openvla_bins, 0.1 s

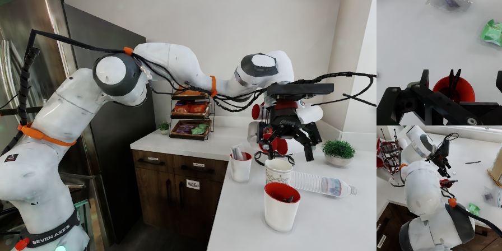R 264 91 396, -8 92 -37, -98 -1 20, 87. Camera 426, -5 -96 -27

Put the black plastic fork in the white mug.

127 129 128 127 128 128 255
